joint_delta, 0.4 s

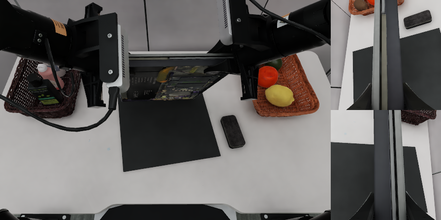R joints 20 80 -83 31 68 -83, 288 -87 352, 26 63 -73, 92 6 38, 23. L joints -30 78 -84 -20 64 67, 273 70 365, 35 -56 -75, -92 -6 -38, 23. Camera -3 2 688, 49 0 -87, 0 -100 0

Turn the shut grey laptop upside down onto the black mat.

R535342577504464555477 L416410521506514370477
